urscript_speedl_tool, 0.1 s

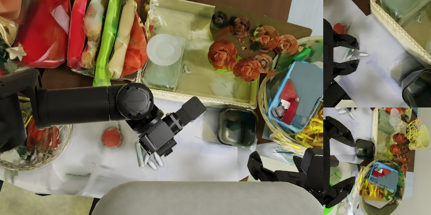R 284 772 36, 6 81 58, 99 1 -11, 92. L -7 902 73, 0 100 0, 62 0 -79, 33. Camera 955, 0 98 20, 100 0 0

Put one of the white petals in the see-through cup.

speedl(in_tool([0.000, 0.000, 0.000, 0.00, 0.00, 0.00]), a=5) # right
rq_move(0) # right
speedl(in_tool([-0.001, -0.006, -0.001, 0.00, 0.00, 0.00]), a=5) # left
rq_move(171) # left
